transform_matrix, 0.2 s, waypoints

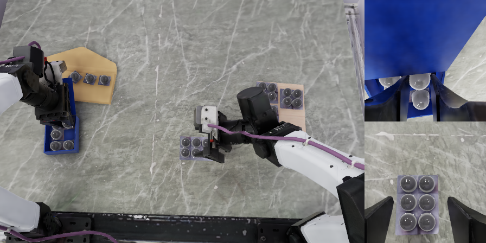R 231 -54 64, 1 87 -50, 100 0 3, 67. L 282 306 30, 13 -13 -98, 12 -98 14, 23. Camera 15 -10 833, 33 0 -94, 3 -100 1
right matrix: -0.023 1.000 0.014 0.231 0.500 -0.001 0.866 -0.054 0.866 0.027 -0.500 0.064; gripper: 0.067
left matrix: 0.983 0.125 0.135 0.282 0.142 -0.982 -0.125 0.306 0.117 0.142 -0.983 0.030; gripper: 0.023

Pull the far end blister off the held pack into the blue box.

right matrix: 0.008 1.000 -0.005 0.225 0.504 0.000 0.863 -0.053 0.863 -0.010 -0.504 0.062; gripper: 0.068
left matrix: 0.983 0.125 0.135 0.283 0.142 -0.982 -0.125 0.306 0.117 0.142 -0.983 0.031; gripper: 0.016
